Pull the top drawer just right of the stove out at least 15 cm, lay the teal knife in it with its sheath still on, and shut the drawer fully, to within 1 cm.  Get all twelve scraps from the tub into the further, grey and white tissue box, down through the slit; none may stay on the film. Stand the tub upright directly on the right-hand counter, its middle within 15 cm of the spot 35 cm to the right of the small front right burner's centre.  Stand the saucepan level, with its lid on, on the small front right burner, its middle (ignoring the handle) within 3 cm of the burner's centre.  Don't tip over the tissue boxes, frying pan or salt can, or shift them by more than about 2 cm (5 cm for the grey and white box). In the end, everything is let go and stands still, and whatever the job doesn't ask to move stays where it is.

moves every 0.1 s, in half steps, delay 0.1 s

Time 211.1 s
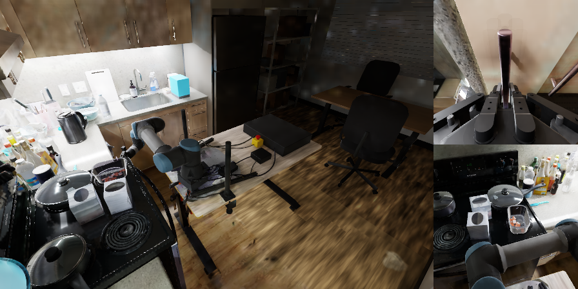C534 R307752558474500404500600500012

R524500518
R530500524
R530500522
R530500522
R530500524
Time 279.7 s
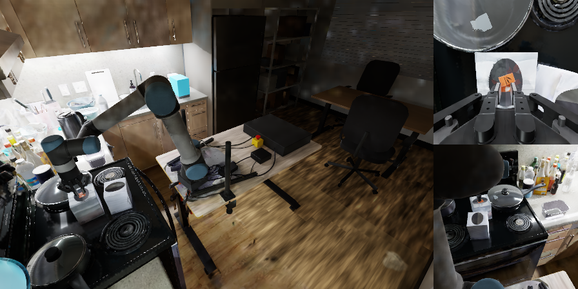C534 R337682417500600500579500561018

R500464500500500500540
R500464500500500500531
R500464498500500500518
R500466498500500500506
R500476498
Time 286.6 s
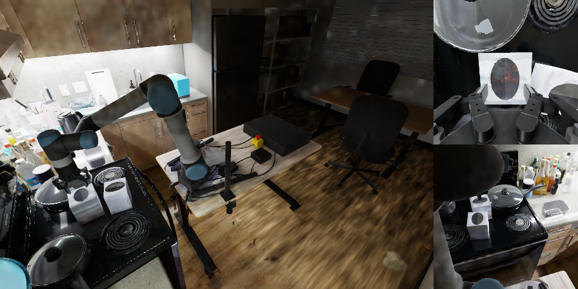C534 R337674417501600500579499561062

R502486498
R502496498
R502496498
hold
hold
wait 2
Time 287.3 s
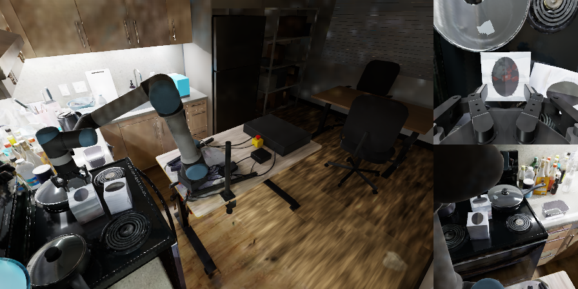C534 R337673417500600500579500561062

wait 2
R502504482500498502500
R512512434504490512500
R530524368506480526500
R559530308508472538500
R589532274504468542500
R619526266498468544500
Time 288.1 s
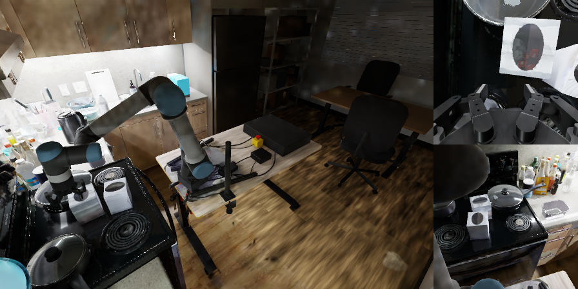C534 R346676385478598502567514573062

R635522288494472540500
R628516332490478532500
R590512396494486520500
R542508456496492508500
R510508492
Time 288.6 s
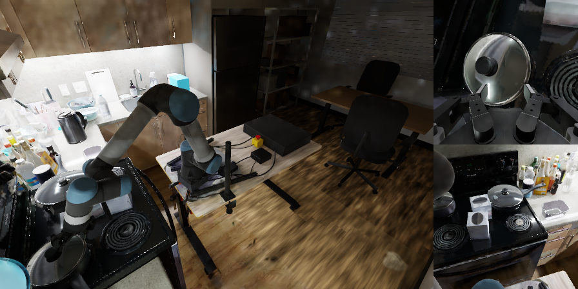C534 R370678351456590491549532581062

R500508500
R500506502
R500506502
R500506502
hold
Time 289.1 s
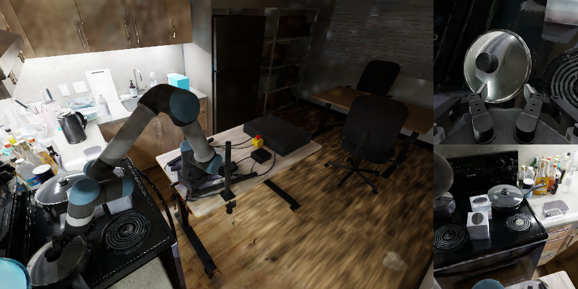C534 R370679351457590491549532581062

hold
R522518460500494504500
R570548390496482512500
R594562362494476514500
R566540412496484508500
R522510472
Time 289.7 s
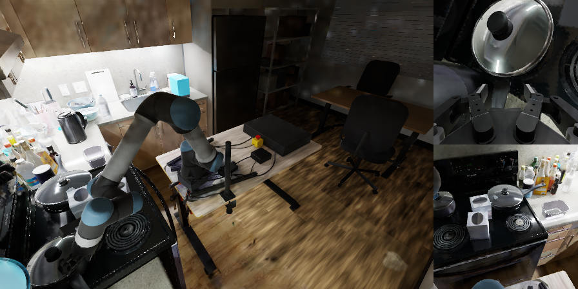C534 R383688333453587484538536585062

hold
R500496498
R500496498
R500496498
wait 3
R484524492
R454574478
R442598476
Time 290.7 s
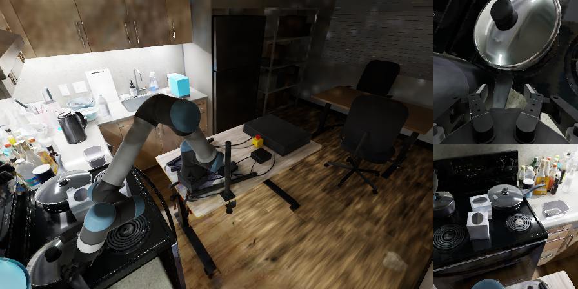C534 R380692331453587484538537585062

R462566486
R488522498
hold
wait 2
R502502510506496496500
R508500516514490492500
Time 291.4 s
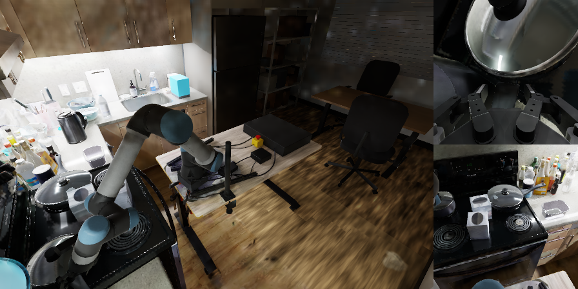C534 R375700330453587484537536586062

R510498520516488490500
R508496518516490492500
R506496516514490494500
R506496516514490494500
R506496514512490494500
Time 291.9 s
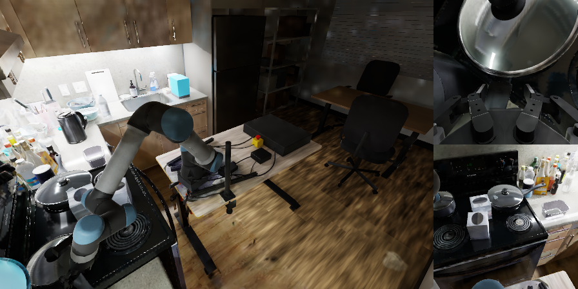C534 R378700334460591492531522593062

R504496514510492496500
R502496512510494496500
R502496512508494496500
R502496512508494496500
R502496510508494498500
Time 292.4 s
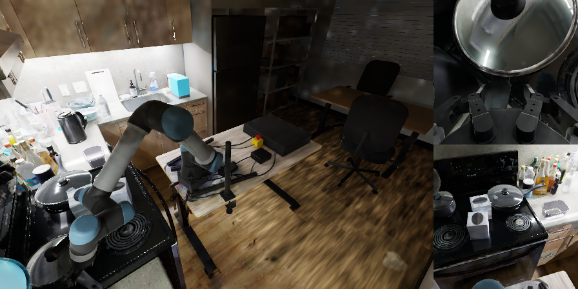C534 R379700337464593497526514596062

R502496510508496498500
R502496508506496498500
R502496508504496498500
R500496506504496500500
R500496506506498500500
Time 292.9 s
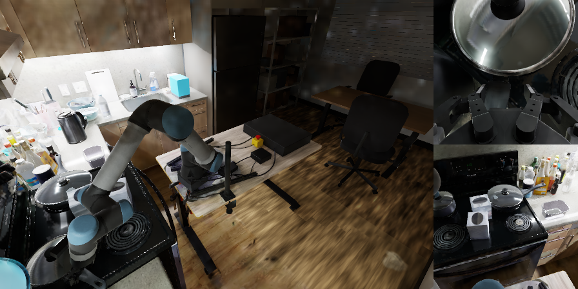C534 R379700338465594500523509597062

R502498508506498500500
R502498506506496498500
R502500506504496498500
R502498506506496498500
R502498508
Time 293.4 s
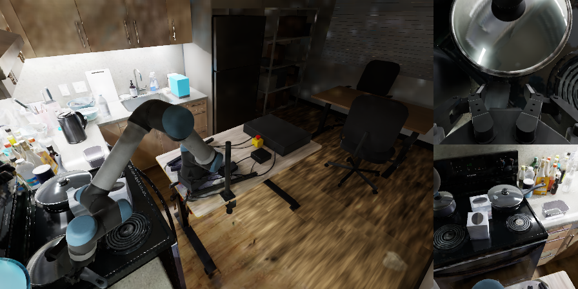C534 R379700339466594503521504598062

R502498508506496500500
R502498506
R502498508506496500500
R502498506
R502498504
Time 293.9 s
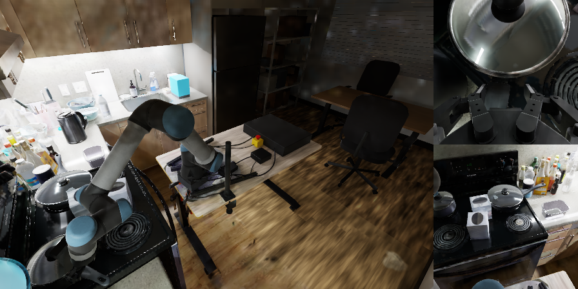C534 R380700341466594506519501598062

hold
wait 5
R490522496500508498500
R470562488500524496500
R462580486500530496500
R474554492500520498500
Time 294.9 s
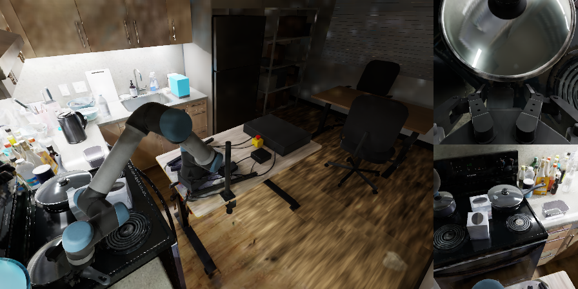C534 R376707339468594510529500596062

R490520500
R498504502
R498504502
R498504500
R498504500
hold
R500502500500500498460
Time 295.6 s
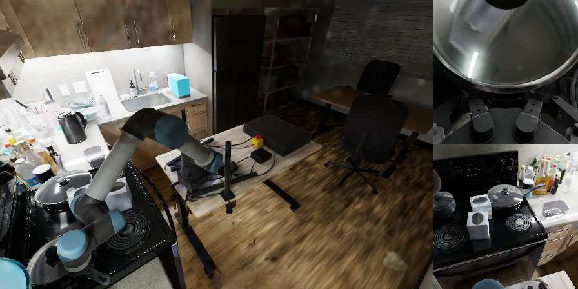C534 R375710339469594510532500595062

R500500500500500498460
R500500500500500500460
R500500500500500500460
R500500500500500500470
R502500500500500500479
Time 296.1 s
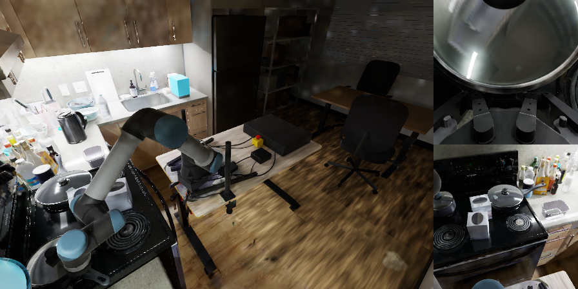C534 R375710339469595510532500595012

R500500500500500500488
hold
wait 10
R490478512500496500500
R466422548498490498500
R442354598496484494500
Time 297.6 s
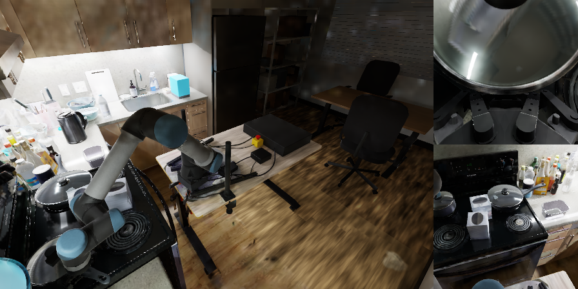C534 R373706342470595510530500596000

R432308640494478494500
R442306656494476496500
R462336644494478500500
R482392600496486500500
R496450548498494500500
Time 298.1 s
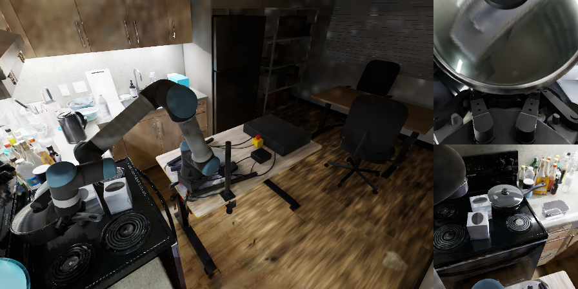C534 R361668372472596501514503599000

R500486512
hold
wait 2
R494498512
R480500546
R462502594498498500500
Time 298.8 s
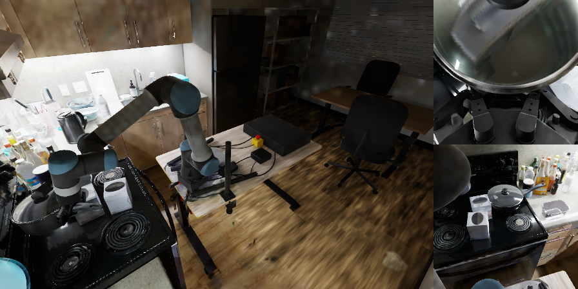C534 R360667376472596501513503599000

R450504644
R447506682
R455510712
R471516728498498502500
R493524732496498504500
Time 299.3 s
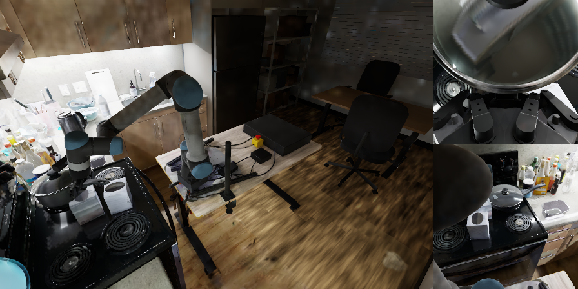C534 R350670418472596500512504599000

R517530724498498506500
R537536710500498508500
R551538686502498510500
R560540658502498510500
R562540626504498510500
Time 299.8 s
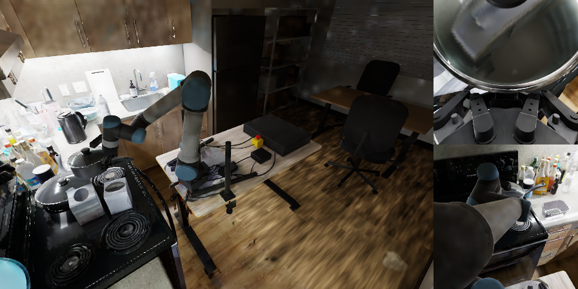C534 R358678464467594499510505599000

R556536596504498508500
R544528566504500508500
R526516538
R510506516
hold
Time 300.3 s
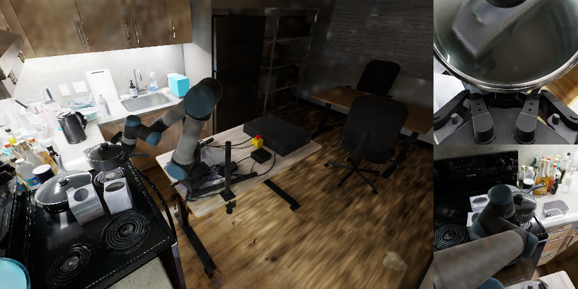C534 R367684479462593501510503599000

hold
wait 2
R494510502500498500500
R482540510502496498500
R470578520502494494500
R468608528502494492500
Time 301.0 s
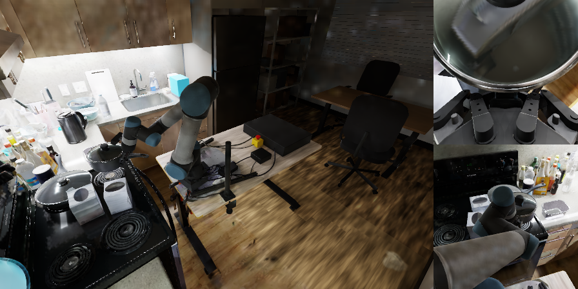C534 R364690481463593501508502600000

R476616528502494492500
R486604522502494494500
R494572514502496494500
R500534506
R502510502
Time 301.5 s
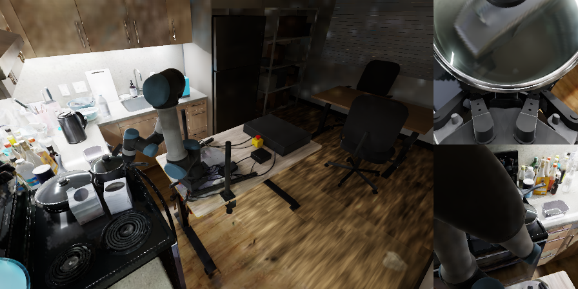C534 R361710485468595501504500600000

hold
hold
hold
R500502498500500500540
R500502498500500500540
R500500498500500500540
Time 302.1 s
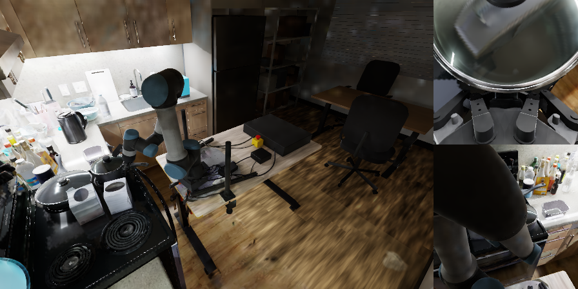C534 R361710485467595501504500600013

R502502500500500500540
R502502500500500500536
R502502500500500500523
R502500500498500500511
hold
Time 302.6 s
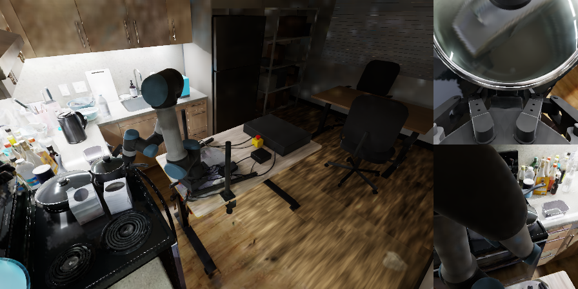C534 R361710485467594501504500600062

hold
hold
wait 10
R500490500
R506466502
R514434502
